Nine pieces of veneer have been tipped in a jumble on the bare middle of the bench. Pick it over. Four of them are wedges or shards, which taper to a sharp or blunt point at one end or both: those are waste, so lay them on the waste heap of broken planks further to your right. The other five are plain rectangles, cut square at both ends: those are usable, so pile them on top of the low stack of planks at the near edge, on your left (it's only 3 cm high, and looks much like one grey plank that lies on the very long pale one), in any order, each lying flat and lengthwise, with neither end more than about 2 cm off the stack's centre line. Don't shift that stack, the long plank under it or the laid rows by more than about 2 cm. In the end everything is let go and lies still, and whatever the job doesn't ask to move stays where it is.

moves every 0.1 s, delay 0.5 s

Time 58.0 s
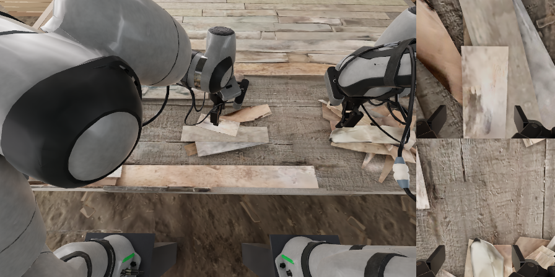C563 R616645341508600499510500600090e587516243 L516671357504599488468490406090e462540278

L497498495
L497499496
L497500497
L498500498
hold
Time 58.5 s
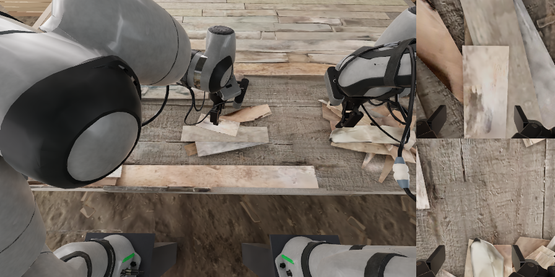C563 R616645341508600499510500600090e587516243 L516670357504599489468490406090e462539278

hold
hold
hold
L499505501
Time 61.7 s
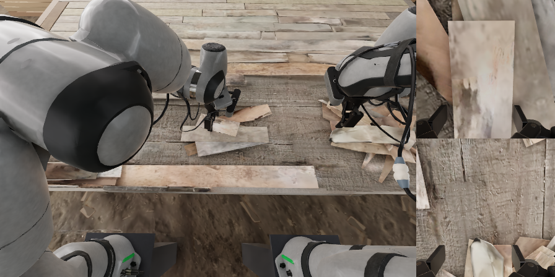C563 R616645341508600499510500600090e587516243 L510683357503599488466489406072e463544283

L499500498
L499500498
L499500498
L499493498
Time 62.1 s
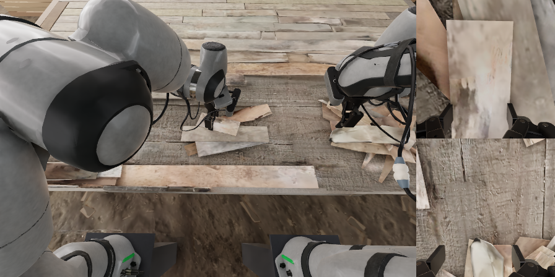C563 R616645341508600499510500600090e587516243 L510683358503599488466489406072e462544282

L499487498
L499475498
L499463498
L498461497
L497463495
L495473494
L493482493
L493489493
L493492494
L494491494
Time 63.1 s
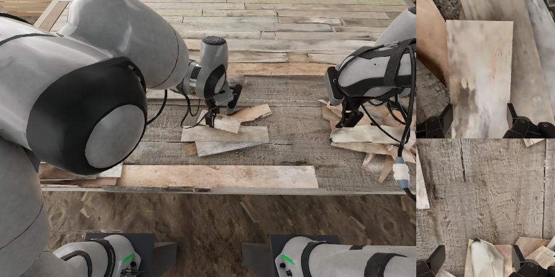C563 R616645341508600499510500600090e587516243 L512676359504599489466491406072e461542281

L494491495
L495491496
L495492497
L496495499
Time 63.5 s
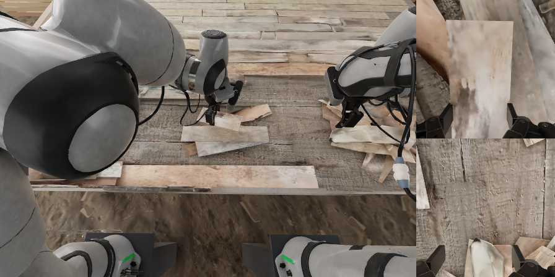C563 R616645341508600499510500600090e587516243 L511674358504599489466491406072e460540280

L497498500
hold
L500502501
L501502501
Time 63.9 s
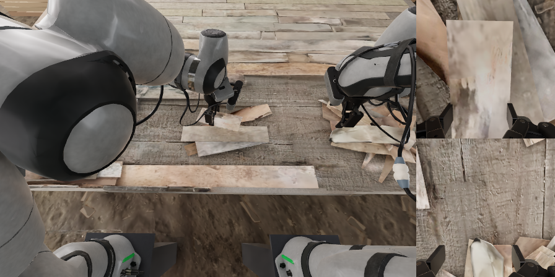C563 R616645341508600499510500600090e587516243 L511672357504599487466489407072e460539279

L501502501
L501502501
L502502501
L502502501
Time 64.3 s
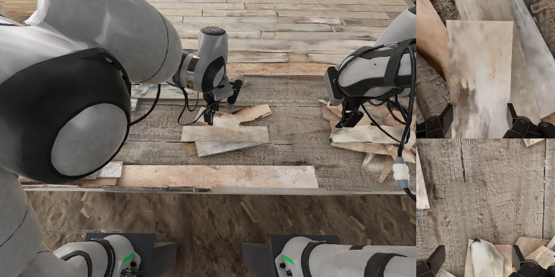C563 R616645341508600499510500600090e587516243 L510671357503599488466489406072e459538278

L502502501
L502502501
L502502501
L502502501
L501502501
L501502502
L501502502
L501502502
L501493502
L501484502
L492465499
L483448494
L456445483499499501490
L431450473500497501490
L410465463500495501490
L400479455500495500490
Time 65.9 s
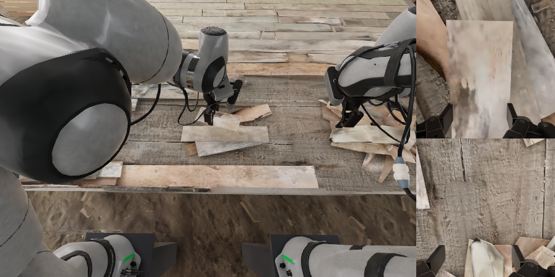C563 R616645341508600499510500600090e587516243 L510670358503599488466490406072e458537277

L400488452501495499490
L403492453503495499490
L406492453503495499490
L409491454504495499490
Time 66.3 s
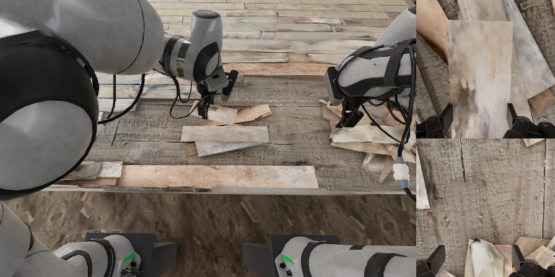C563 R616645341508600499510500600090e587516243 L498658356501599488470489405072e452530271

L411490455504495499490
L412490456504494499490
L412490457504494499490
L413491458505494499490
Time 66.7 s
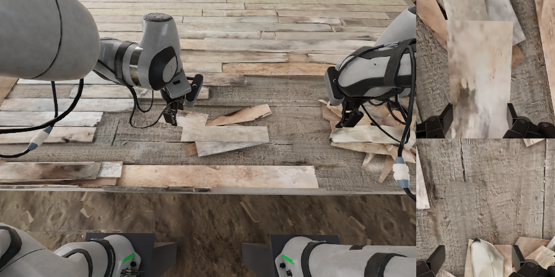C563 R616645341508600499510500600090e587516243 L468658345500599488477489403072e440521260

L414491458505494499490
L416492458505494499490
L418492459505494498490
L419492460505494498490
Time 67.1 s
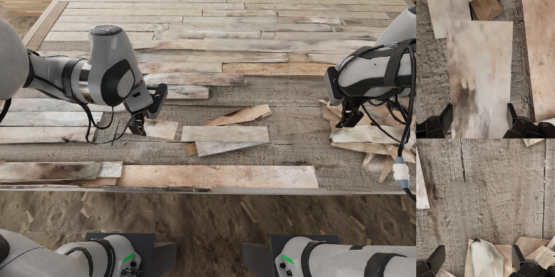C563 R616645341508600499510500600090e587516243 L440657335498599490485490402072e430517249

L420492462505495498490
L420493463505495499490
L420493464505496499490
L421494464504497499490
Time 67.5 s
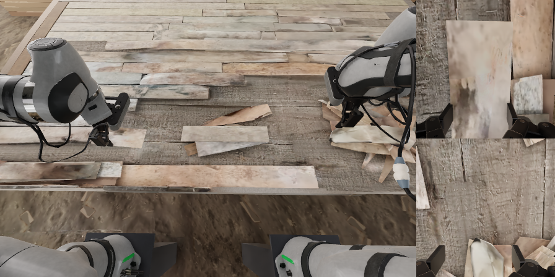C563 R616645341508600499510500600090e587516243 L412657324497600492493491401072e423515239

L422496466504498499490
L421498468503499499490
L430510474
L437523479
